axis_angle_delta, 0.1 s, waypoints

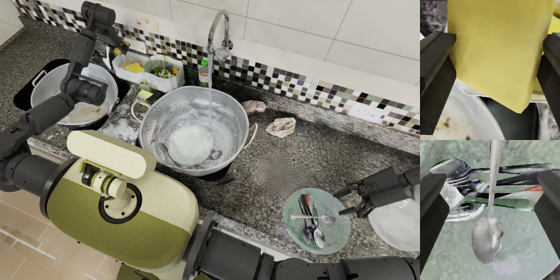R 334 -535 197, -26 49 -83, 88 47 0, 48. L 704 550 190, 41 17 -90, 7 -99 -15, 43. Camera -111 -251 1088, 49 20 -85, 38 -92 0

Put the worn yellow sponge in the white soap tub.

right position: -0.1 0.0 -0.3; rotation: -0.71 -0.70 -0.05 0.5; gripper: 5.0
left position: -0.1 0.0 -0.9; rotation: 0.19 -0.95 -0.24 0.6; gripper: 3.8
